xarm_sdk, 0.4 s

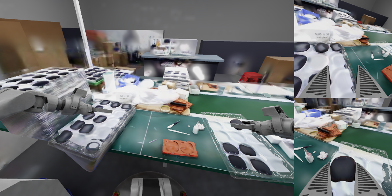R 293 -519 133, 77 21 -60, 27 -96 1, 74. L 368 281 172, 58 -58 -57, -54 -80 26, 83. Base. Camera -236 24 613, 87 0 -50, 0 -100 0
right.set_servo_cartesian([293.0, -519.0, 133.3, 179.5, -53.3, 16.0])
right.set_gripper_position(524)
left.set_servo_cartesian([367.8, 281.2, 172.0, 155.2, -50.9, -14.1])
left.set_gripper_position(587)
base.move(0.0, 0.0, 0.0)

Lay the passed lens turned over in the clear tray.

right.set_servo_cartesian([297.8, -555.8, 95.5, 180.2, -45.8, 10.1])
right.set_gripper_position(437)
left.set_servo_cartesian([376.9, 317.5, 143.4, 170.0, -50.6, -21.9])
left.set_gripper_position(593)
base.move(-0.2, -0.1, 0.0)
